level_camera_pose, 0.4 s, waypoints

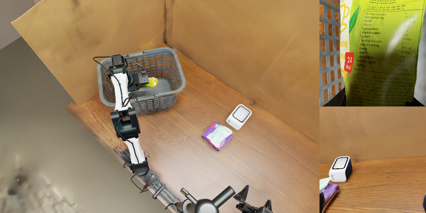R 394 950 54, 54 2 84, 83 16 -54, 101. L -149 940 605, 29 90 32, 18 28 -94, 39. Camera 1150, -2 89 45, 100 2 0
R598738263554502584583516446101 L463735401529590532518528406039

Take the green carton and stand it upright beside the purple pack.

R586730275530515594590528467096 L489705393559563550510556418037
